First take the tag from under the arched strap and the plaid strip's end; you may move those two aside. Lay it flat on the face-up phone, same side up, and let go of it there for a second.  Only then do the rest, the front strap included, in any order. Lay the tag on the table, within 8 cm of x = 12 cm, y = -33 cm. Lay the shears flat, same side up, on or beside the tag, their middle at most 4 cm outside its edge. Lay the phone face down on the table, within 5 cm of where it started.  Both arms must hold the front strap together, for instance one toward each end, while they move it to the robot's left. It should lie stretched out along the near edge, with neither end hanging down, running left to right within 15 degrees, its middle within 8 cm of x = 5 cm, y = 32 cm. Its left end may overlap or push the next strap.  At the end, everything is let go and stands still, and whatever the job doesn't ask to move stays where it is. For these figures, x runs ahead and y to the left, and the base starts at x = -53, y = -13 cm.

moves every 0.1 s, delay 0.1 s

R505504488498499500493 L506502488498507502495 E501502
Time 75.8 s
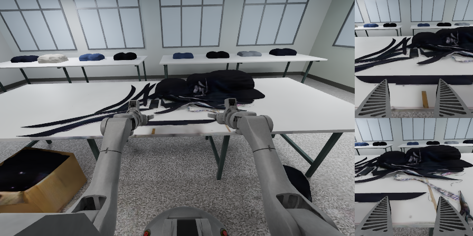C531 R559610443499543590600502500119e552589285 L444608443496544590600502503119e436589285 E500530

R511507475495499499493 L513504475496514504494
R515511468493499499489 L513506467495517506490
R514511468493498500493 L512507466495517506494
R514511468494498500489 L511507467495517506491
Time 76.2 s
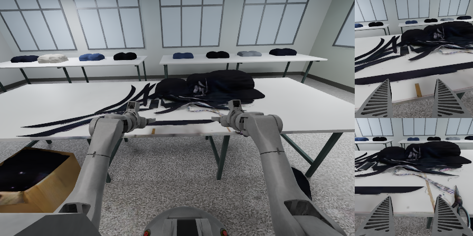C531 R563611436498548588600501502109e555591283 L449608435508547588599506487110e428589282 E500530

R515511468494498499493 L511507467495517506494
R514511467493498499489 L512507467495517506491
R515510467493499499493 L512507467495517506494
R514510468494499500489 L512507467495517507491
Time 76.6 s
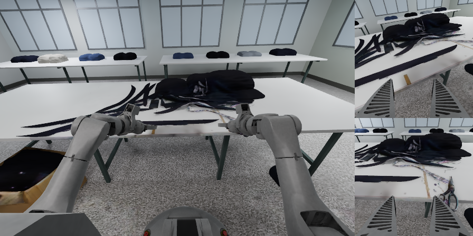C531 R568615423496555583600500504094e560593279 L456610423526554580592511463097e413584277 E500530

R513511468494498500493 L511506467495517507494
R514511467493498499489 L512505468496517506491
R514510467493498499493 L512504469496517506494
R519512466492499498489e572489486 L513505468495518506491
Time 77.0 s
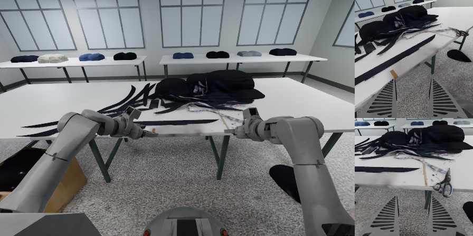C531 R572618410493561579600501508077e570594273 L463613407541562567578515439083e400574275 E500530

R524511462491499497493e569486485 L512503469496517506494
R529512457490499497489e563484482 L511502470497517506491
R529512457491499497493e554484480 L514503469496518505494
R527512461492499496489e542485479 L513502470496517505491
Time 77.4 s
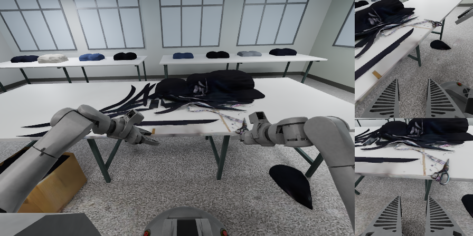C531 R576621400492567573600502510065e588592269 L468615396550569553561515423072e393566275 E500530

R521511466493499497493 L511502471496517506494
R517509469494499498489 L512502470496517506491
R516511467494498499493 L511500472497517506494
R516511467493498498489e527484479 L511500472497517505491
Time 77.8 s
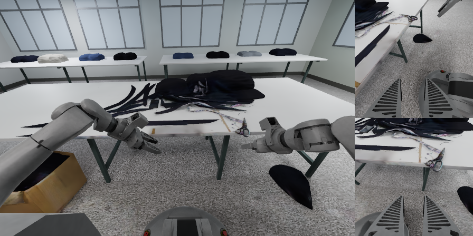C531 R585625385493575566599500511048e602586261 L475617380556576532536512408057e389556279 E500530

R514512466493498498493e527482480 L511500473497517505494e494471516
R518510468494499498489 L511501473496517506491e496470518
R514511467493498499493 L508497477497516506494
R506508478495498500500e518484486 L505494489500510503500
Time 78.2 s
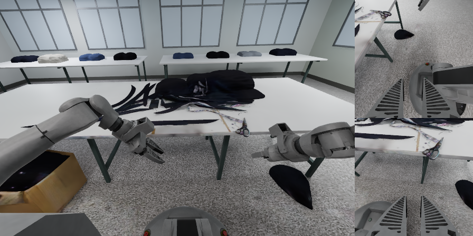C531 R591628373493580559599499513033e611581254 L481620366556582512511507401044e388547285 E500530

R502504491e517484490 L506497489500509502494e500483511
R502502498 L508501483498510503494e501481514
R501502498 L506496488499510504500
R499501498e513485494 L504495495500506502500
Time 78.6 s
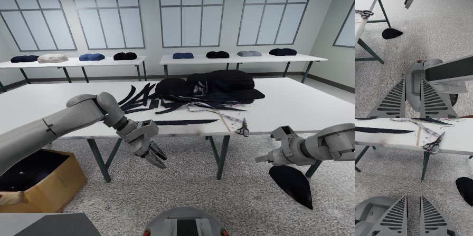C531 R592629369492582557599499515031e616576251 L484620359553585502497504400036e388542290 E500530

Re517480493 L504497494500505501494
R501502498 L504500491499505501494e501485509
R500502499 L505501491499506502500e501481510
Re514481495 L501494500501504502500
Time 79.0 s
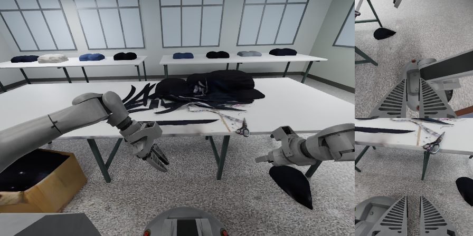C531 R592629369492582557599499515031e619572249 L486621354551586496489502401030e389539293 E500530

Re517475494 L502495499501504501500
L503499494499504501500
L503500494499504501500e501486507
R498499501 L503500495499503501500e501483508
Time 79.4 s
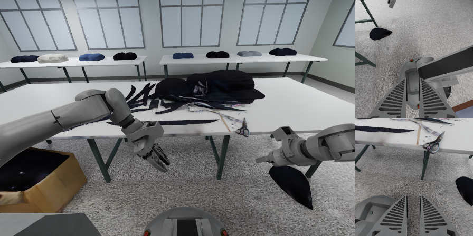C531 R593630368492582556599499515031e623567248 L487621352549587492483500401030e390536295 E500530

R498499501e511482497 L500494504
Re510484497 L500496504
hold
hold
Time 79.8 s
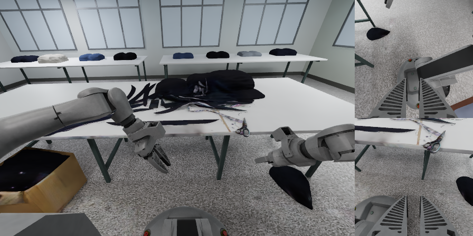C531 R592630368492582556599500515031e625564248 L487620352549587491481501402030e390532297 E500530

hold
hold
hold
hold
hold
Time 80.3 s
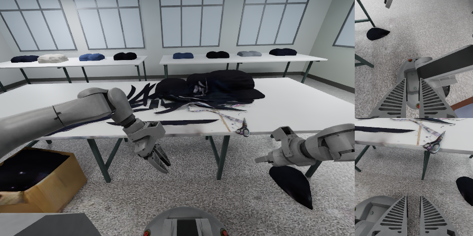C531 R592630369492582556599500515031e625563248 L487620351549587491481501402030e390532297 E500530

hold
B504502501
B509503502
B514505502
B518506503
B520507503
B521508503
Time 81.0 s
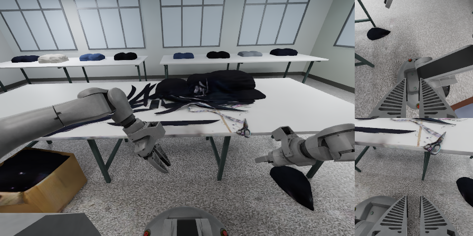C531 R595636368492582556599500515031e628570247 L490626351549587491481500402030e393539297 E500530

B521508504
B521508504
B521508504
B521508504
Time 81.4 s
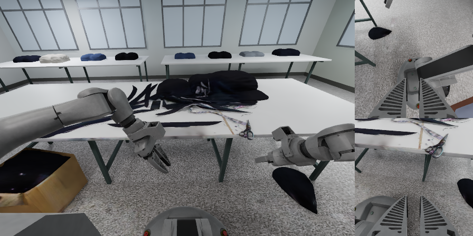C531 R591633368492582556599500515031e624567247 L486624350549587491482500402030e389536296 E500530

B521508503
B521508503
B521508504
B521508504
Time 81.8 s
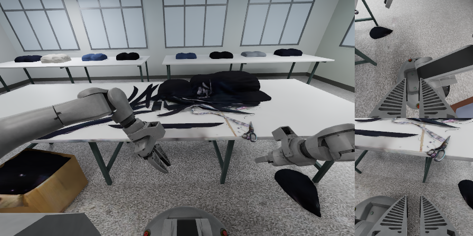C531 R592633366492582556599500515031e625566245 L487623349549587491481500402030e390535295 E500530

B521508504
B521508504
B521508503
B521508503
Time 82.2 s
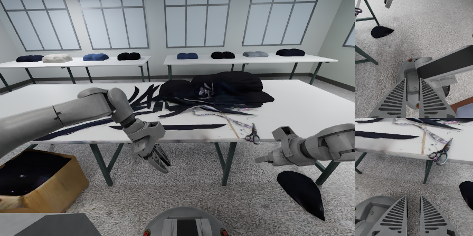C531 R595630368492582556599500515031e627564247 L490621351549587491481500402030e392533297 E500530

B521508503
B521508504
B521508504
B521508504
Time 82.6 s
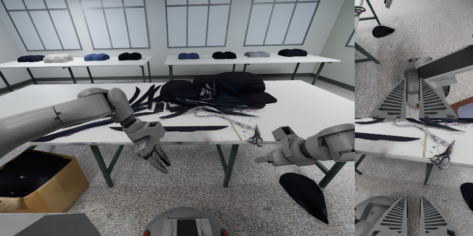C532 R592633365492582557599500514031e623567244 L487623349549587491480500402030e389536296 E500530

B521508504
B521509504
B521509503
B522508503
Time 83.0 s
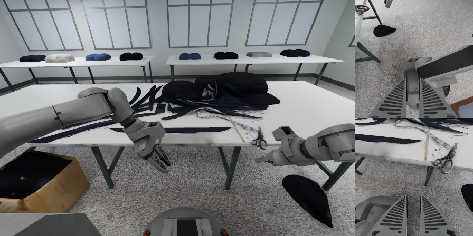C531 R595634368492582556599500515031e627568247 L490625351549587491481500402030e393537297 E500530

B522508504
B522508504
B521508504
B521508504
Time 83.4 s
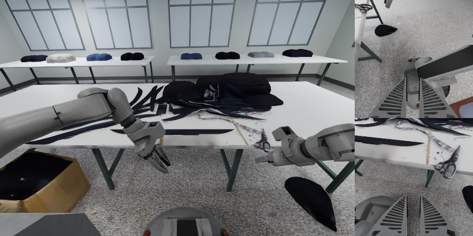C531 R595635368492582556599500515031e627569246 L490626351549587491481500402030e393538297 E500530

B521508503
B521508503
B521508503
B521508504
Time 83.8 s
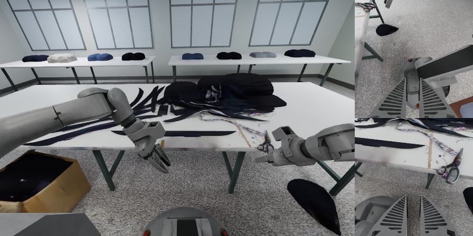C532 R591632365492582556599500515031e625566244 L487622347549587491482500402030e390535292 E500530

B521508504
B521508504
B521508504
B521508504
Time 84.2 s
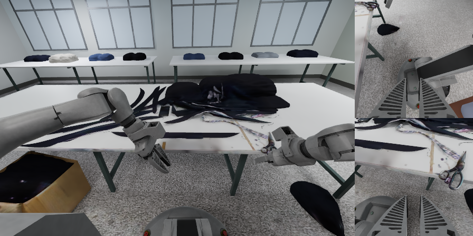C531 R595629367492582556599500515031e628562246 L490619350549587491482500402030e393531295 E500530

B522508503
B522508503
B522508503
B521508504
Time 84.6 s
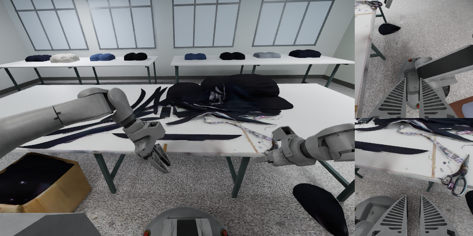C531 R595629363492582557599500514031e627563242 L490620347549587491481500402030e392532293 E500530

B521508504
B521508504
B521508504
B521508503
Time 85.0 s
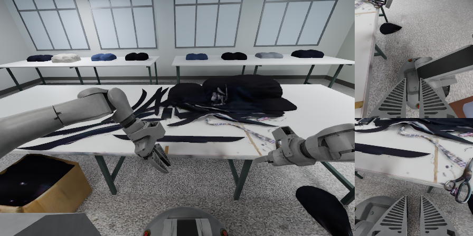C531 R591631366493582557599500513031e622565245 L486621351549587491480500402030e388534298 E500530

B521508503
B521508503
B521508504
B521508504
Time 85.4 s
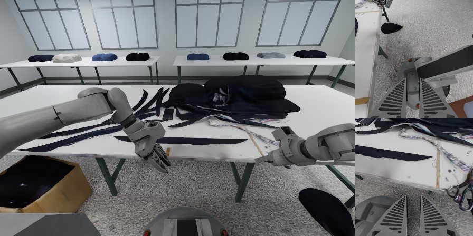C531 R593634369492582556599500515031e626568248 L488624351549587491481500402030e391537297 E500530

B521508504
B522508504
B522508503
B522508503
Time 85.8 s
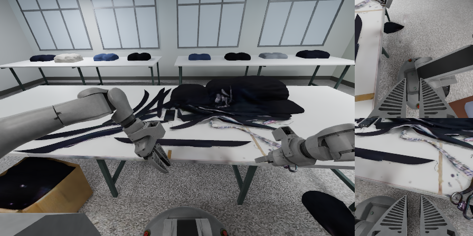C532 R593633368491582556599500516031e627566247 L488623350549587492482500402030e392535294 E500530

B521508504
B521508504
B521508504
B521508504
